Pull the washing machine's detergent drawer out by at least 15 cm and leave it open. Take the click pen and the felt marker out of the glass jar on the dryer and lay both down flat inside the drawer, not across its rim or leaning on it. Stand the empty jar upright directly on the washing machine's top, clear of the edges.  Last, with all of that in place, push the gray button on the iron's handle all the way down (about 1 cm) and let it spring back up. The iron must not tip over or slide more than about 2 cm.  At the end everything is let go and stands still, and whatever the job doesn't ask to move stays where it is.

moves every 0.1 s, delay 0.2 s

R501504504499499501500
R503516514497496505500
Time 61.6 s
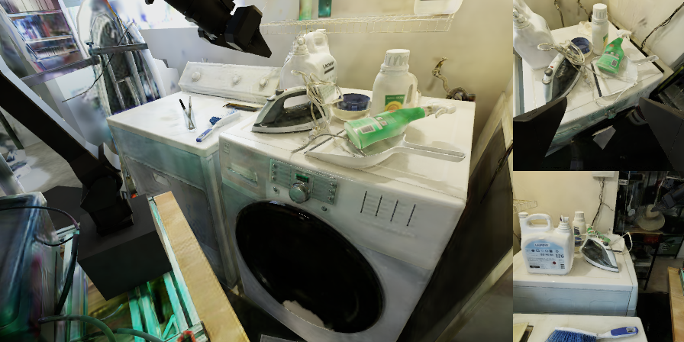C534 R497524386570562536547497412086

R505532527494493510500
R504548538490490514500
R500561546488488517500
R494570549486486518500
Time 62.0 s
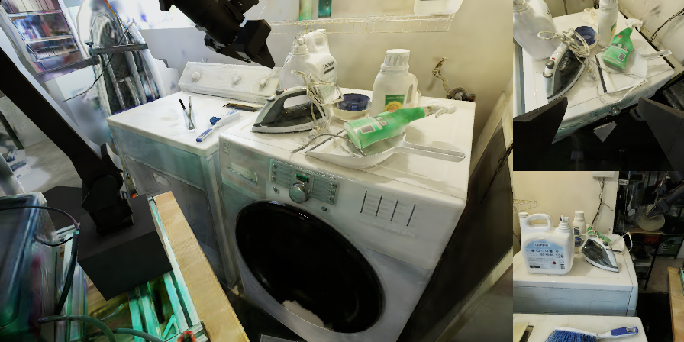C534 R498535395559572536555497417086

R486576548484485518500
R479577543483485517500
R475573536484487515500
R475563528486489513500
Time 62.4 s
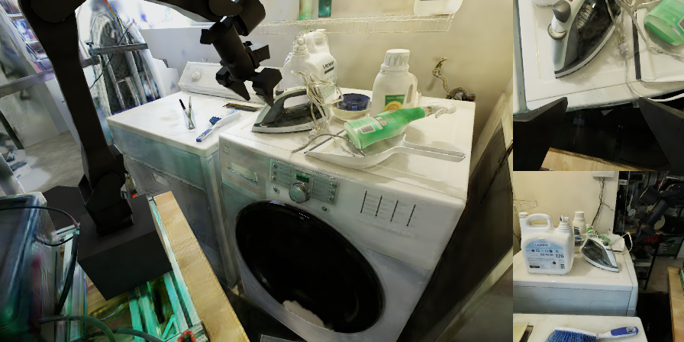C534 R493563413531591528572496430086

R478549519489491510500
R486530510493495506500
R495511504498498502500
hold
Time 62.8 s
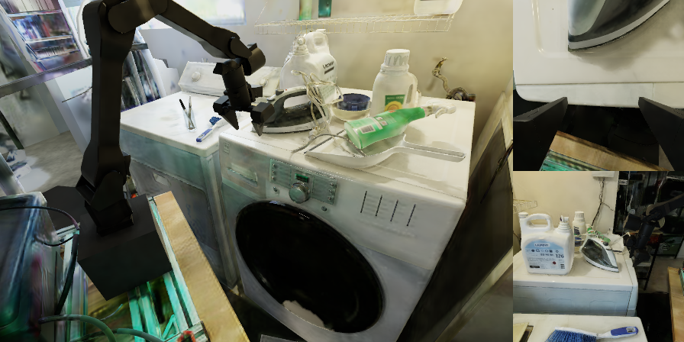C534 R485583420515598515581497441086

hold
hold
hold
R503505499
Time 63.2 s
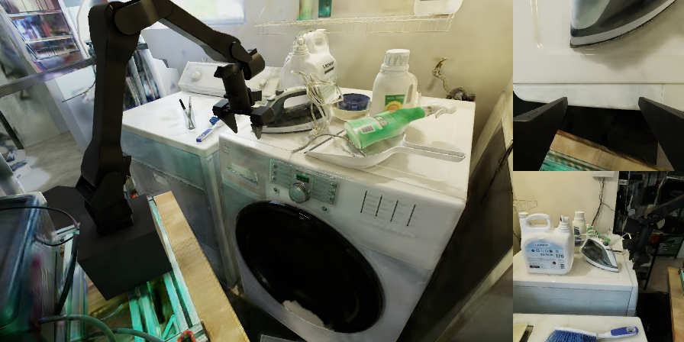C534 R485583420515598515581497441086

R507509498
R509512497
R509512496
R508511496
R505513498
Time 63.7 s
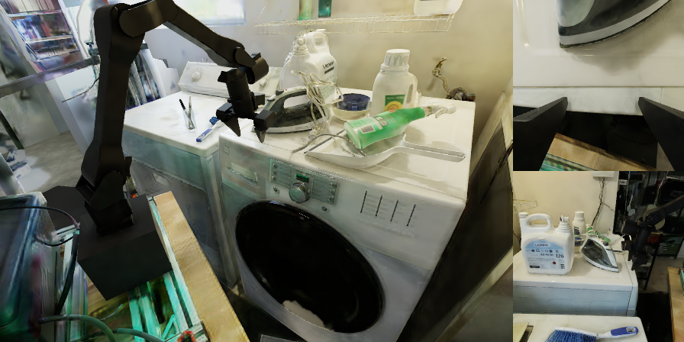C534 R488587419515598515581497441086

R502515500
R500516500
R499514499
R500513500
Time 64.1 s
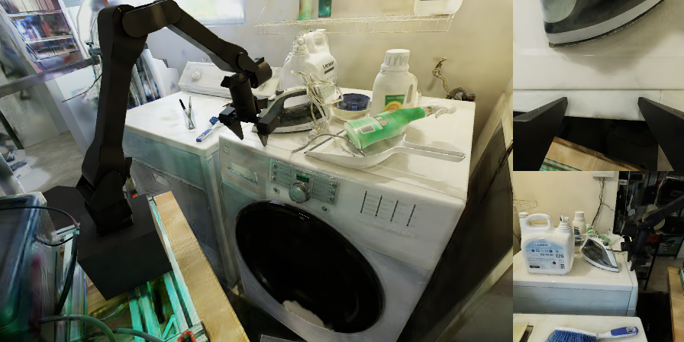C534 R489588419516597517581497441086

R496512496
R493510491
R490509488
R489510485
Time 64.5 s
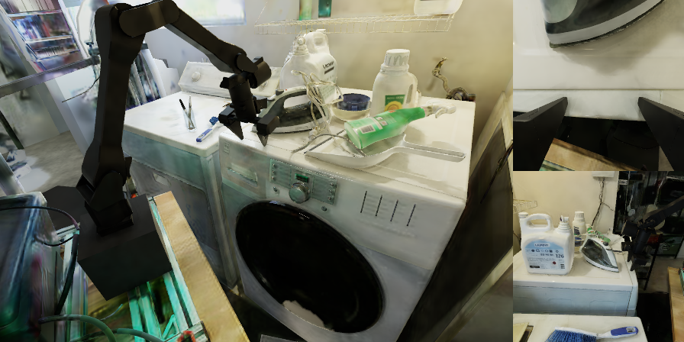C534 R489588419517597518580497441086

R487511482497500502500
R486511481496500503500
R486511482496500503500
R486511482497500503500
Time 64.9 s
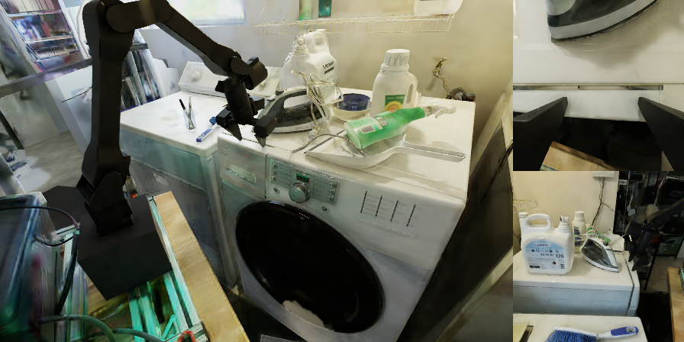C534 R487588416519596522580497441086

R486511481497500503500
R486511481496500502500
R486510481496500502500
R485510481497500503500
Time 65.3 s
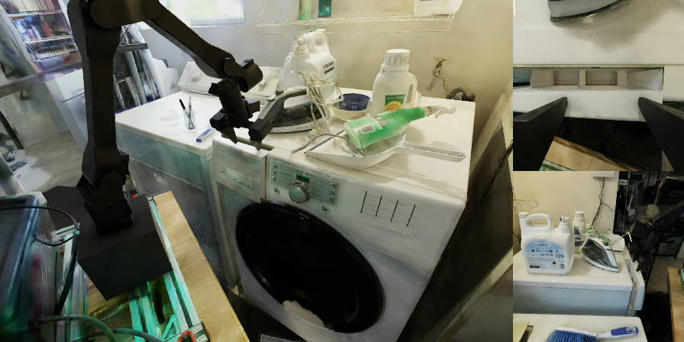C534 R484588412519596522580497441086

R486509482497499502500
R486509482497499502500
R486509482497500502500
R486509482497500502500
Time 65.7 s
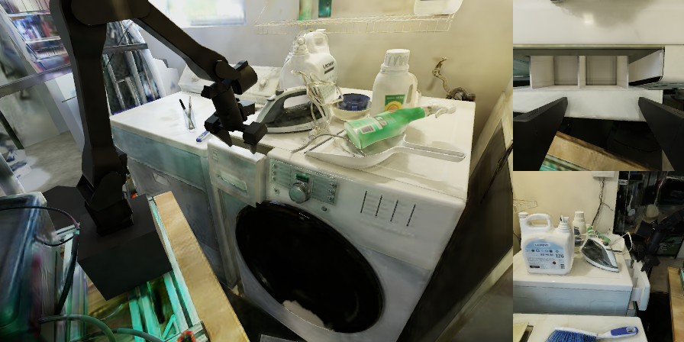C534 R480588407520595522580497441086

R486509481497500503500
R486509481496500503500
R486509481496500502500
R485509482497499502500
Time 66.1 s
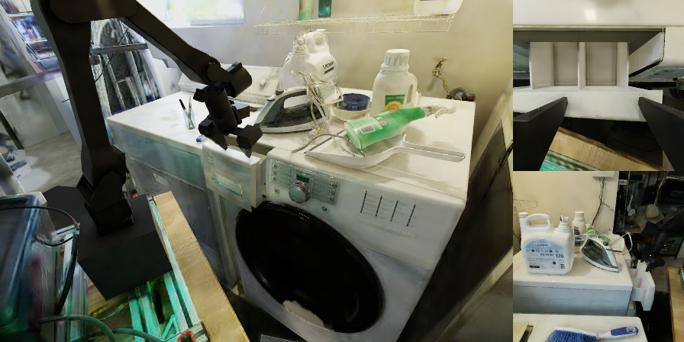C534 R477588402520595522580497440086

R486509481497500503500
R486509481497500503500
R485509481496499503500
R484510480496500503500
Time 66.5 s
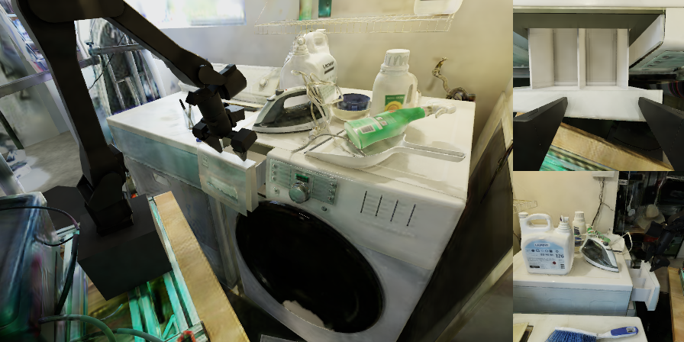C534 R473588398520595523580497440086

R484510480496500502500
R484510480496499503500
R484510480496500503500
R484510480496500503500
